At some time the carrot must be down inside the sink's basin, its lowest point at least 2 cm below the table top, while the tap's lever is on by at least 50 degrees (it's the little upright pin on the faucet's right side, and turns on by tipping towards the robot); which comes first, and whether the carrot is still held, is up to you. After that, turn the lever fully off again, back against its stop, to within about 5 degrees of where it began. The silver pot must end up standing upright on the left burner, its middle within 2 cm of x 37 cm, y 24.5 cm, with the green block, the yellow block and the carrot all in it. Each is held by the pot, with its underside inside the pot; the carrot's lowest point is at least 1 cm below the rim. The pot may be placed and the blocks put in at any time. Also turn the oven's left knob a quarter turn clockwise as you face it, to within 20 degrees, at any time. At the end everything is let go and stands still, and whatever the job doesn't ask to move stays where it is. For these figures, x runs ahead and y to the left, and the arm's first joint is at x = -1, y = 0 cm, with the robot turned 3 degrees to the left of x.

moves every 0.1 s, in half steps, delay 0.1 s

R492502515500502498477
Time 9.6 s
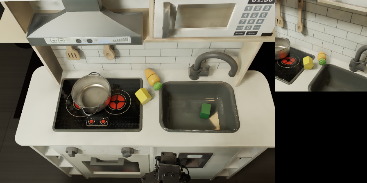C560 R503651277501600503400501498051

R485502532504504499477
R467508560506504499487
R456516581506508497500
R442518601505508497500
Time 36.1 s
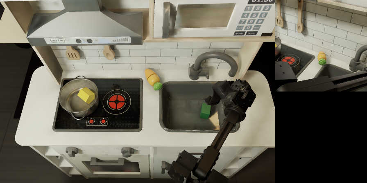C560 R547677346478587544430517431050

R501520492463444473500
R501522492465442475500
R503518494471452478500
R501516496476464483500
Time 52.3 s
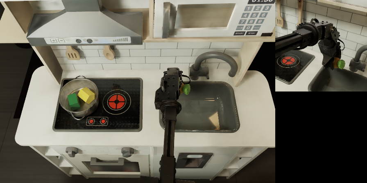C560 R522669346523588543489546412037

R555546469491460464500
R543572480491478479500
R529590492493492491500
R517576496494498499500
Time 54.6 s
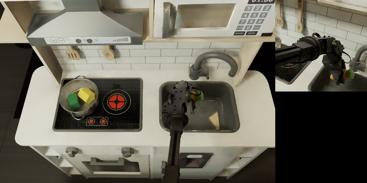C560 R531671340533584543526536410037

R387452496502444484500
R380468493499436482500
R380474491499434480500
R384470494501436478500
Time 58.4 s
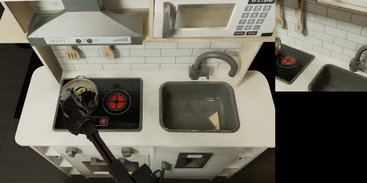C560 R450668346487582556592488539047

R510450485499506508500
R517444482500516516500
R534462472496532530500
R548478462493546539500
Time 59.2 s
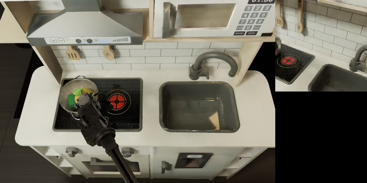C560 R466660334488582556598518495047

R566488475496556546500
R565490481496554546500
R568492489497556548460
R567494495499556548460
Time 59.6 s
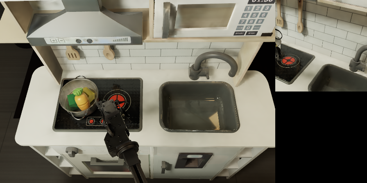C560 R479661329486580558580544458041

R568496501499558548467
R568498507501558549486
R567506513502558547500
R569512516500558546500
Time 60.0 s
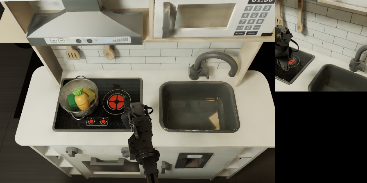C560 R491663328486576564541563434000

R568510520499558548500
R568508520502558547500
R570510520502558547500
R570516520499558548500
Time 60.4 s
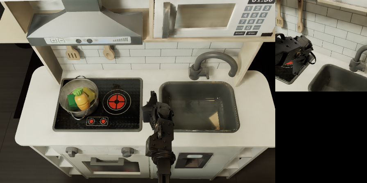C560 R503664331489570570493570429000

R570514522501558549500
R569508524504556547500
R571512524503558549500
R570512522504558547500
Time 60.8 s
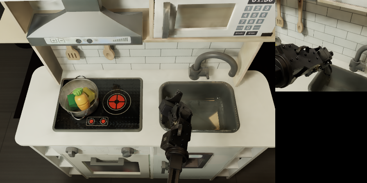C560 R514667334496567574446560442000

R570510522504556547500
R569508524504556547500
R572512522504556545500
R570514522502554545500
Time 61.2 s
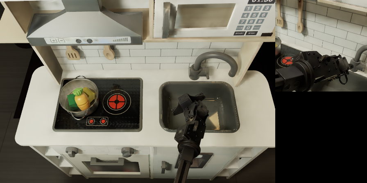C560 R525669339504567574412538471000

R571518526504554545500
R573524530504554543500
R563544541501542535500
R551558554501528522500
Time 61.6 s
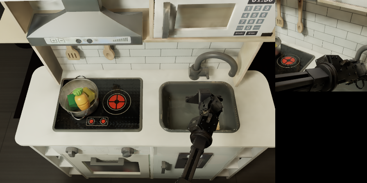C560 R536672346512567573401509508000

R524558548500512514500
R501546538499500506500
R497522524
R499506510
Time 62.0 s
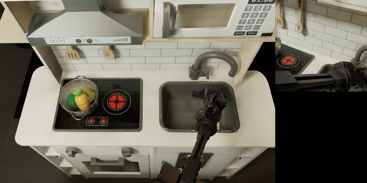C560 R542681353514569571401503516000

R499498506
R499496506
R497498506
R497498506
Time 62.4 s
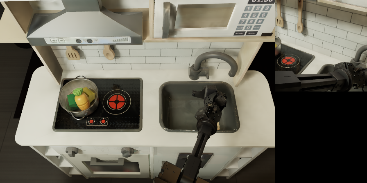C560 R542681354514569571401503516000

R497498504
hold
hold
hold
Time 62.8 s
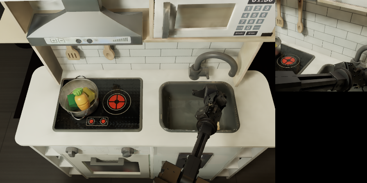C560 R542681354513568572401502517000

R500502514
R500504528
R498502528496498499500
R496500526494496499500
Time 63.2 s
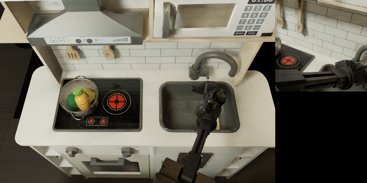C560 R542680358513567573402500518000

R498478516497496495500
R499462506497496494500
R501464510497496494500
R502476516
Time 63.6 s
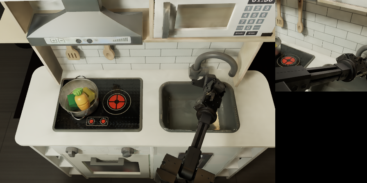C560 R542677362512568572402499518000

R501484518
R500494518496498497500
R502502516494498497500
R500504514495498495500
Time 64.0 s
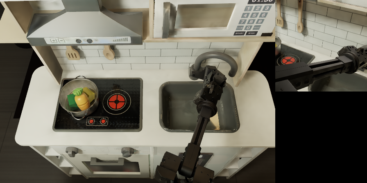C560 R541672366512568573401499517000

R503504508497498495500
R510502503499500494500
R512502502499500494500
R510502501
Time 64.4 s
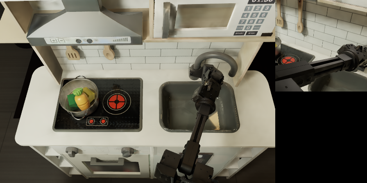C560 R540673367510570571401498515000

R510502501
R510500501
R510502501499502494500
R510500501499502494500
R510492483501502496500
R511482465502502498500
R507472438499500496500
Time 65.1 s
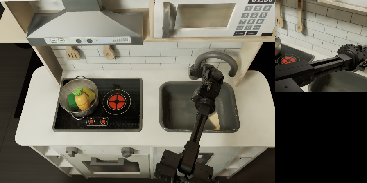C560 R540673366510570571401499515000

R501458417497498492500
R474452410484486482530
R440460411471470474530
R422464404461458462521
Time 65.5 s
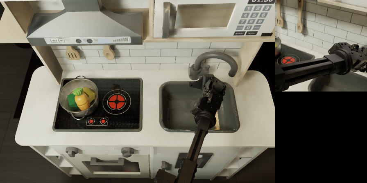C560 R537668351510574566401506508017

R411464399457452462500
R409466399458448456500
R409472400459444448500
R410480409465442445500
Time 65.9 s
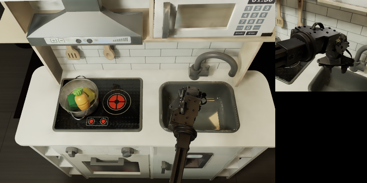C560 R520663331513589543409527470029

R411486415469440445500
R414492423473440444500
R415496432480438441500
R418502438488438442500
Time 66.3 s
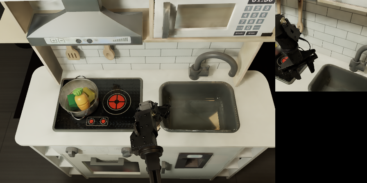C560 R504662315531590531444544429029

R419506444492434442500
R422512453498432441500
R423514459502430440500
R424516463506430440500
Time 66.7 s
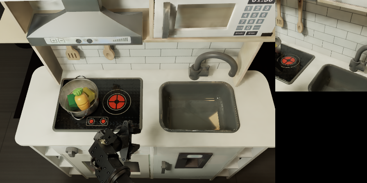C560 R489664304547577544502549413029

R424520467508428441500
R419526471512428441500
R417528472516428442500
R411536473518430442500
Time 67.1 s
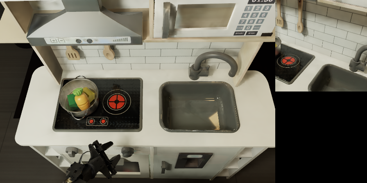C560 R475668299544556570558542430029

R405542475520428442500
R402550478522428443500
R402554480524428445500
R408562491522442457500
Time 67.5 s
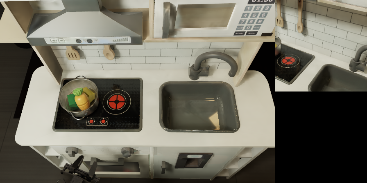C560 R457675296522533592594520471029

R417568501519456468500
R439572520513474480500
R455574532507488491500
R471558532505496495500
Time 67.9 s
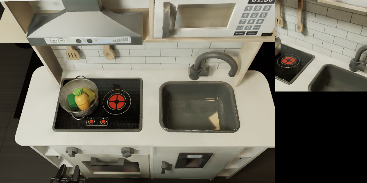C560 R442688297502522597600501498029

R484540526
R490516517
R492502511
R493496507504496503500
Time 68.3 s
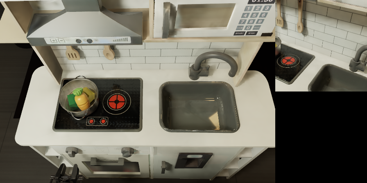C560 R440696300503522597600498498029

R493494507504496503500
R493494507504496501500
R495494507
R497496506
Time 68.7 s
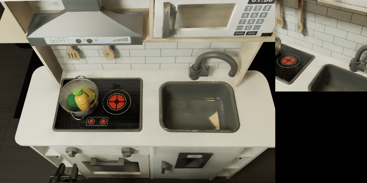C560 R439695300502522598600499498029

R497498504
hold
hold
hold
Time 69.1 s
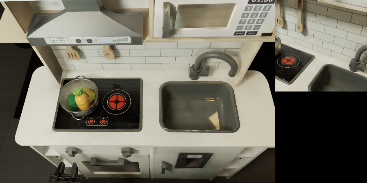C560 R439695300501521598600499499029

R501502510
R499506520
R502510531
R505510537
R505508533
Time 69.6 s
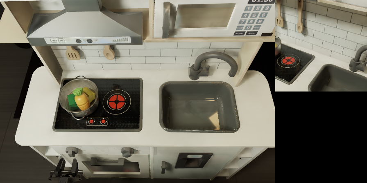C560 R438696305500520598600499500029

R504508529
R502506514
R503504506
R500502500500500500494
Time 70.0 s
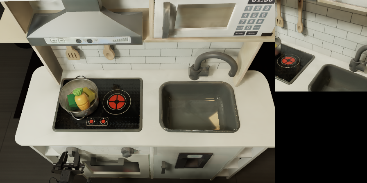C560 R439697309501520598600499499029

R498500500500500500494
R500500500500500500488
R500500500500500500488
R500500500500500500489
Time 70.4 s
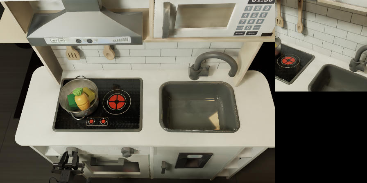C560 R439697309501520598600500499018

R500500500500500500492
R500500500500500500493
R500500500500500500495
R500500500500500500495
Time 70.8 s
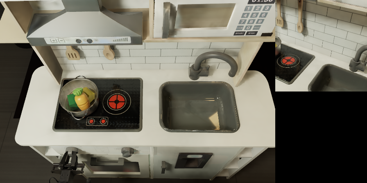C560 R439697309501520598600500499013

R502498498500500518504
R504498499499500534500
R504498499501500553500
R502498498499498563500
